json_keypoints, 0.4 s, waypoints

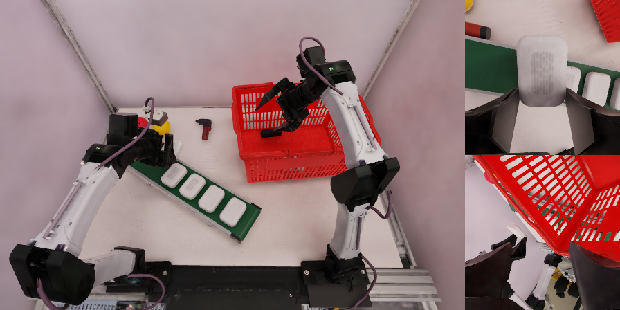R 384 -104 301, 31 50 -81, -54 -61 -58, 78. L 313 217 217, 65 -35 -67, -37 -92 12, 60. Camera -140 -8 872, 56 2 -83, 0 -100 -2
{"right": {"points": [346.9, -164.4, 398.4, 410.4, -74.5, 330.0, 357.5, -134.0, 272.9]}, "left": {"points": [235.6, 259.4, 297.9, 298.5, 180.4, 221.8, 328.3, 253.7, 212.1]}}

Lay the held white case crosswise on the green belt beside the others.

{"right": {"points": [371.3, -171.4, 375.0, 442.4, -103.3, 290.7, 371.8, -154.9, 246.4]}, "left": {"points": [257.8, 304.2, 260.8, 324.2, 243.1, 179.4, 343.6, 277.0, 179.1]}}
